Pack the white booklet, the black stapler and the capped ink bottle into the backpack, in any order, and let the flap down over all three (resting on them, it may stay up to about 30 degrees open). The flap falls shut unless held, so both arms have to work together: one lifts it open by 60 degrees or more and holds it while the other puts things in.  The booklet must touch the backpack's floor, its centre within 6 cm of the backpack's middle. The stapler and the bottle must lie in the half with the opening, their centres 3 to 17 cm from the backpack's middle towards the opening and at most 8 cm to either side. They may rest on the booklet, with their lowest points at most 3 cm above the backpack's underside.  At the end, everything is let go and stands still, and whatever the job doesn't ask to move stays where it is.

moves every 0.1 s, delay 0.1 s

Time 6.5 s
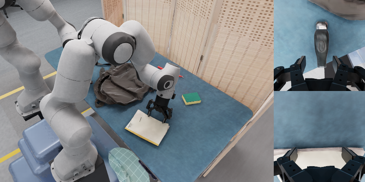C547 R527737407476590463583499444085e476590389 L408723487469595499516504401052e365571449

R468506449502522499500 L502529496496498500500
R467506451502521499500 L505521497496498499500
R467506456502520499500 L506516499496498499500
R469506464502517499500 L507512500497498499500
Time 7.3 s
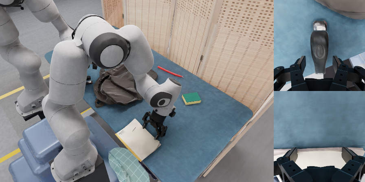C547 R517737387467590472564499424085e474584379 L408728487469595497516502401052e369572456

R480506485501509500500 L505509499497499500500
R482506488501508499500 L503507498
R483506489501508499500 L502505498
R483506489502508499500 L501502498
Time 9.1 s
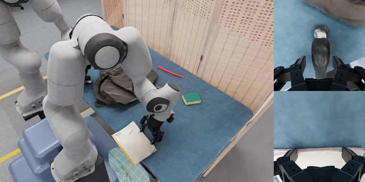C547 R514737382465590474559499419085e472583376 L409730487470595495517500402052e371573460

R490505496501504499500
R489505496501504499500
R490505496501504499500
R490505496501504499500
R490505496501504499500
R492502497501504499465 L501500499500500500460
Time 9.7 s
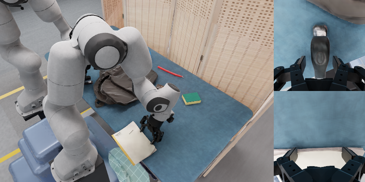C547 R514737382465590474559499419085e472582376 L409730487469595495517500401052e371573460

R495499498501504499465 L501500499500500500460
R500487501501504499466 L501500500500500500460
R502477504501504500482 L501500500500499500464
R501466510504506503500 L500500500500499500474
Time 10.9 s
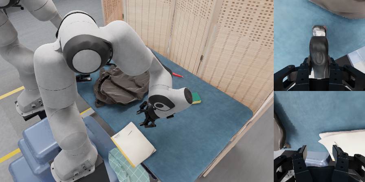C547 R501715403439572532515551415050e465577367 L409720488468595498508501400026e364571449

R459492546533529522500 L523469514498540499490
R463502543528525519500 L525476517498547500490
R466511540523521516500 L526480520499550501490
R471523535515515510500 L525483521499549501490
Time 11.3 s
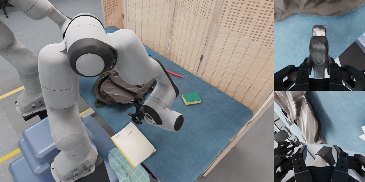C547 R489712416439543567482574436050e470579367 L415712492471595511466501406026e359571442

R475531532508510506500 L525484521499547500490
R478531530504506503500 L521488518499537499490
R480528529501504501500 L516490515500529499490
R483524527500503499500 L511494511500518499490
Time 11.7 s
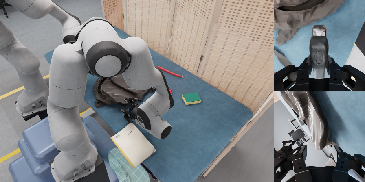C547 R481718425441533574473578443050e477584371 L421708496476595521432499427026e357571440

R484521526499503499500 L507496508500510499490
R489514522498503499500 L505498506500506499490
R493510519497503499500 L504498506500504499490
R500501515492503503500 L504498506500504499490
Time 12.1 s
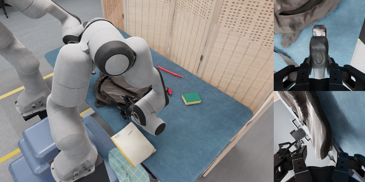C547 R477720433440532574472578444050e479586375 L422707496477595522428499431026e357571440

R506493513488503508500 L504499506500503499490
R512483514481504515500 L504499506
R516474516476503520500 L503499504
R519468518473502524500 L502500502
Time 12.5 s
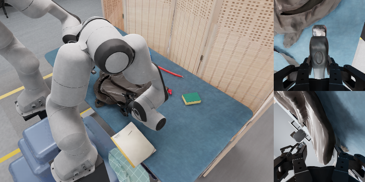C547 R478718436437533570461565434050e477585376 L422707498479595523426500433026e357571440

R521466520472502526500
R523470521471502527500
R524475522471502528500
R526482523471501529500
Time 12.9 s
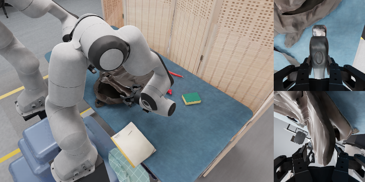C547 R484707443428533561447531421050e474584376 L423707498479595523426500433026e357571440

R528488524471501529500
R531497526471501530500
R532504528471501530500
R533510529471501531500
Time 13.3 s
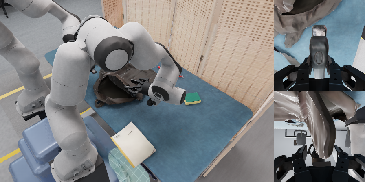C547 R491699450420527554442492419050e479588380 L423707498479595523426500433026e357571440

R534514529471500531500
R533517528472500529500
R532519526474500526500
R526518521480500520500
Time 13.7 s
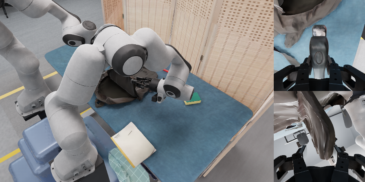C547 R499700457414516548451453427050e488598386 L423707498479595523426500433026e357571440

R522517517485500515500
R516516512490501508500
R512515508494501504500
R509513505497502501500
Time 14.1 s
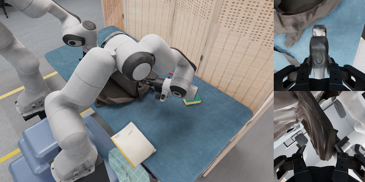C547 R503701461411510545459439432050e493606389 L423707498479595523426500433026e357571440

R508513503498502500500
R507513503498502500500
R507513502498502500500
R506512502
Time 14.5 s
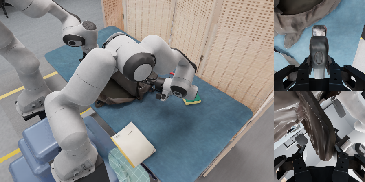C547 R503701461411510545459438433050e494607389 L423707498479595523426499433026e357571441

R505512502
R505512501
R505512501
R505512501
R505511501
R505511501
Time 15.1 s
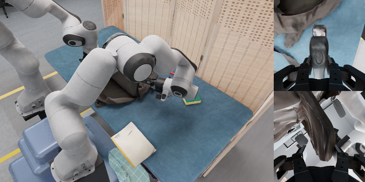C547 R503702461411510545459438433050e494608390 L423707498479595523426499433026e357571441

R505510501
R504506502
R503501502
R502498503
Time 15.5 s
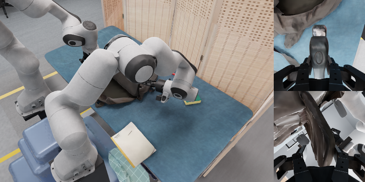C547 R504705461412511545459437434050e495609390 L423707498479595523426499433026e357571441

R501496502
R500496502
R499497501
R499497501
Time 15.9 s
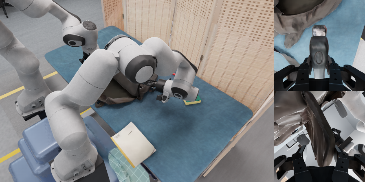C547 R505705462412511546458438434050e495609390 L423707498479595523426500433026e357571441

R499497501
R499497501
R498498500
R498498500
R498498499
R498498499 L504501495
R498498499 L508501490
R498499499 L518503478
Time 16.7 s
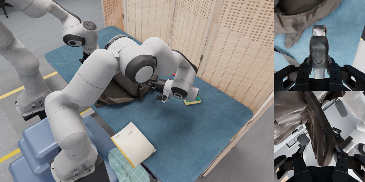C547 R505704462412511546458438434050e495609390 L423707498479595523426500433026e357571441

R498499499 L526504467
R498500499 L526504466
R498500499 L528505462
L527505460
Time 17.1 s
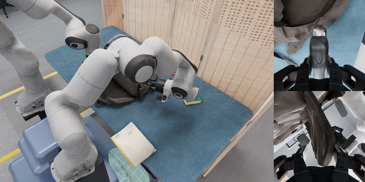C547 R505704462412511546458438434050e495609390 L430708490480595524425502433026e360571442

L528505458
L520503467
L521503465
L522503464
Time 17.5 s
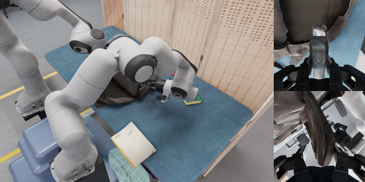C547 R504704462412511546458437434050e495609390 L438710481481595524425502433026e365571445

L526504460
L519503468
L520507467
L521510468
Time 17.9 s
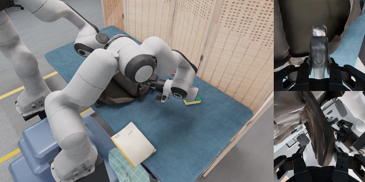C547 R504704462412511546458437434050e495609390 L446711472481596523426501433026e370572448

L519511471
L518517472
L515521475
L511521481
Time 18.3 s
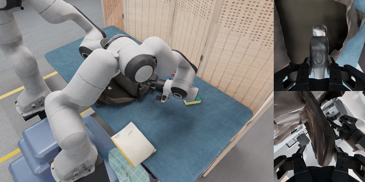C547 R504704462412511546458437434050e495609390 L452715465481596523426502433026e377574453

L507521485
L504519490
L502516493
L501513495
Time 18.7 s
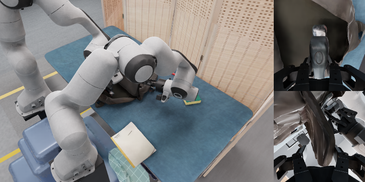C547 R505704462412511546458437434050e495609390 L454722462479595522426500432026e384577459

L501510496
L501509496
L501508496
L501507496
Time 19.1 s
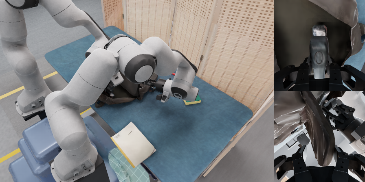C547 R505704462412511546458437434050e495609390 L454725462479595522426499432026e387579461

L501507496
L501506496
L501504496
L501502496
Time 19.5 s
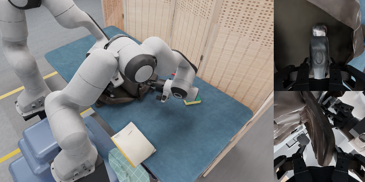C547 R505704462412511546458437434050e495609390 L454727462479595522427499432026e389580462

L500502497
L500502497
L500502497
L500502497
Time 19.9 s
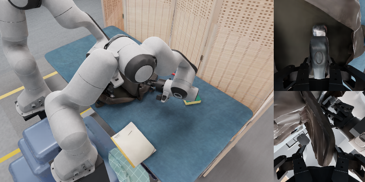C547 R505704462412511546458437434050e495609390 L454727461479595523426500433026e389580462

L499502498
L499501498
hold
hold
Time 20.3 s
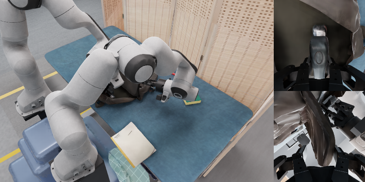C547 R505704462412511546458437434050e495609390 L454727461479595523426500433026e389580462

L499501499500500500524
L499501499500500500524
L499501499500500500524
L499501499500500500517
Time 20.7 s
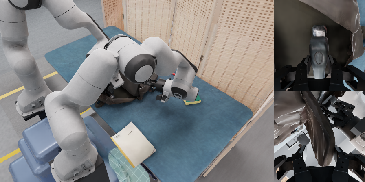C547 R505704462412511546458437434050e495609390 L454727461479595523426499433045e389580462

L500499501500500500505
L501497502
L501496503
L501496503
L501496503
L500496503
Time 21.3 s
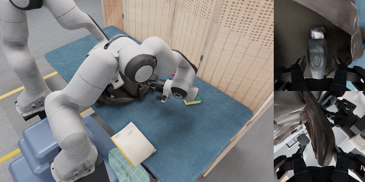C547 R505704462412511546458437434050e495609390 L454728460479595522426499433050e390580462

L499497503
L499497502
L498496502
L498494502
L498485502
L498475502
L495462508496500499500
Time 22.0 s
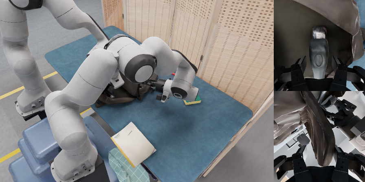C547 R505704462412511546458437434050e495609390 L455726461480595523426500433050e388579461

L489452512491500498500
L481452526483501496500
L477463529485501496500
L471470537481501494500
